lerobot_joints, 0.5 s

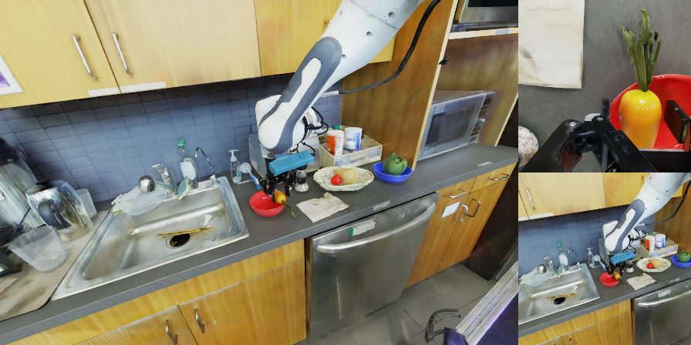R joints 35 35 -11 -106 6 140 23, 581 255 63, -1 -4 -100, 6 100 -4, 56. Camera 77 559 451, 82 -38 -43, -46 -88 -12
{"j1.pos": 34.7, "j2.pos": 35.3, "j3.pos": -11.4, "j4.pos": -106.2, "j5.pos": 6.5, "j6.pos": 139.6, "j7.pos": 22.8, "grip.pos": 65}

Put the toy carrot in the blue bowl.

{"j1.pos": 32.7, "j2.pos": 34.9, "j3.pos": -9.4, "j4.pos": -106.6, "j5.pos": 6.5, "j6.pos": 140.1, "j7.pos": 21.7, "grip.pos": 65}
